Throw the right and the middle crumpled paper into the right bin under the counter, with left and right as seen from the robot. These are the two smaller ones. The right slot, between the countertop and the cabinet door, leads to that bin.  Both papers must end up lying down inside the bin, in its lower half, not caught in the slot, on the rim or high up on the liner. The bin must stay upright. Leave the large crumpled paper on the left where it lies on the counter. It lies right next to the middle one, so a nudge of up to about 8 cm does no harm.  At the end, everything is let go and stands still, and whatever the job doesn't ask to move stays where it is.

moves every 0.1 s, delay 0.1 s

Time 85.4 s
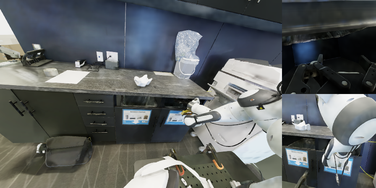C533 R612629445468529590406483472088e639550318

hold
hold
hold
R503498487498499498500
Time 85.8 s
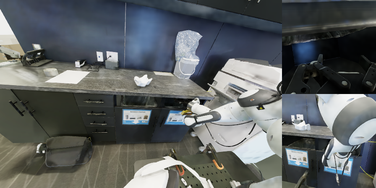C533 R612629445468529590406483472088e639550318

R505497475495499496500
R508494461492498493500
R510491451489498491500
R511487443487498490500
R508488452489498491500
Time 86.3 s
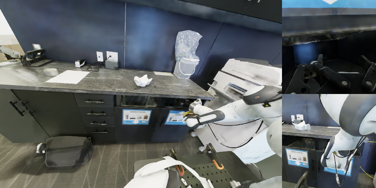C533 R615629438469533589405486472088e642543317

R506487449488497491500
R505486446487497490500
R505485441486497489500
R503486450488497491500e508437484
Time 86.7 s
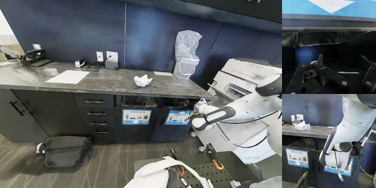C533 R618627427469542585405490471088e645528315

R502477443485497490500e502421479
R503470435481496488500
R502462425477496486500
R501468437480496488500
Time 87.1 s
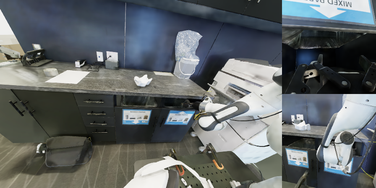C533 R619622417471550581405493470088e647514313

R501463433479496487500
R499476447483498490500
R497486459487499493500
R495495470491499496500
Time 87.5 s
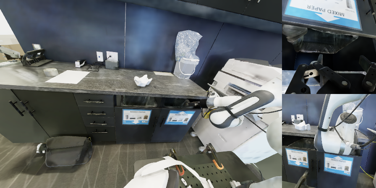C533 R621611404474565572406499467088e642491305

R495501478493500498500
R496504483494500499500
R497503486495500499500
R498500489496500499500
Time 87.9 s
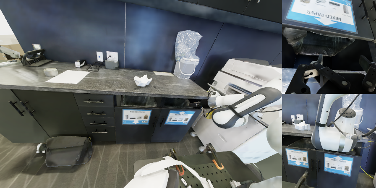C533 R621611399475568569406499467088e640486303

R498497494
R498497497
R498497500
hold
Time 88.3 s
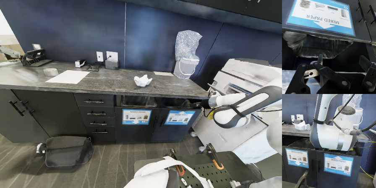C533 R620610397476571566406498467088e640484302

hold
R501502501
R501502501
R501502501
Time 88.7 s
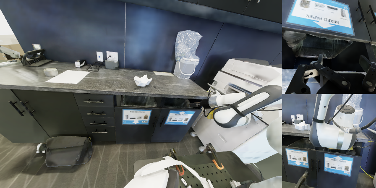C533 R620610397476571566406498467088e639483302

R500502502
R499502502
R499502502
R499502502
R499502502
R499502502
R500501502
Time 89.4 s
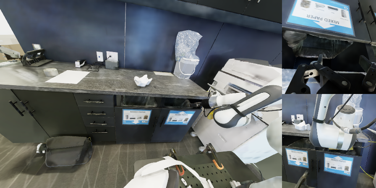C533 R620610397476571566406499467088e640483301

R500500502
R501500503
R501499503
R501499502
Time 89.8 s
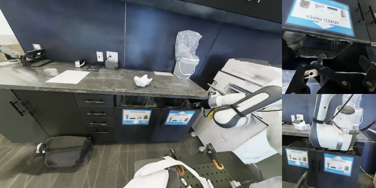C533 R620611397475571566406498467088e640483302

hold
hold
hold
hold
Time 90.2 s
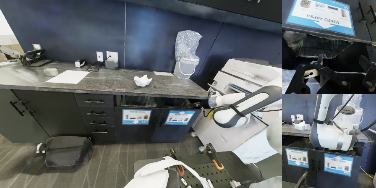C533 R620610397476571566406499467088e640484302

done
